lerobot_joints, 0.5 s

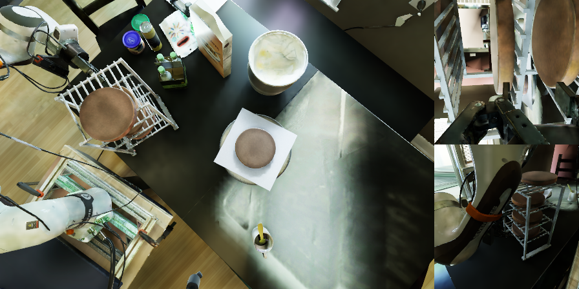R joints 47 44 -5 -92 -40 65 60, 446 152 266, -18 -97 -15, 2 15 -99, 55. Camera 430 -375 968, 7 9 -99, 54 -84 -4
{"j1.pos": 46.5, "j2.pos": 44.1, "j3.pos": -5.1, "j4.pos": -91.7, "j5.pos": -40.3, "j6.pos": 65.4, "j7.pos": 60.2, "grip.pos": 62}

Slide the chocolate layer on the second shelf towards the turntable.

{"j1.pos": 45.1, "j2.pos": 36.3, "j3.pos": -5.0, "j4.pos": -104.5, "j5.pos": -41.5, "j6.pos": 71.1, "j7.pos": 63.3, "grip.pos": 62}
